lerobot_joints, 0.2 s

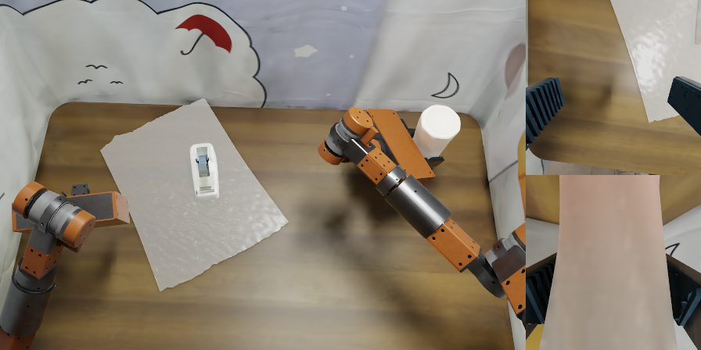R joints 143 -87 -145 -63 -12 110 -84, 552 -333 117, 35 -74 -57, 91 42 0, 60. L joints -93 -93 126 -133 13 126 -37, 361 301 157, 24 5 -97, 16 -99 -1, 88. Camera 59 -18 1055, 41 1 -91, 4 -100 0
{"right_j1.pos": 143.1, "right_j2.pos": -87.1, "right_j3.pos": -145.3, "right_j4.pos": -63.0, "right_j5.pos": -12.3, "right_j6.pos": 110.5, "right_j7.pos": -83.6, "right_grip.pos": 69, "left_j1.pos": -92.7, "left_j2.pos": -92.8, "left_j3.pos": 126.2, "left_j4.pos": -132.6, "left_j5.pos": 13.4, "left_j6.pos": 125.9, "left_j7.pos": -37.0, "left_grip.pos": 100}

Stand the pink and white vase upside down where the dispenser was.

{"right_j1.pos": 143.0, "right_j2.pos": -87.3, "right_j3.pos": -145.3, "right_j4.pos": -62.3, "right_j5.pos": -12.5, "right_j6.pos": 110.1, "right_j7.pos": -82.9, "right_grip.pos": 22, "left_j1.pos": -92.9, "left_j2.pos": -92.7, "left_j3.pos": 125.5, "left_j4.pos": -132.6, "left_j5.pos": 12.7, "left_j6.pos": 126.3, "left_j7.pos": -36.8, "left_grip.pos": 100}
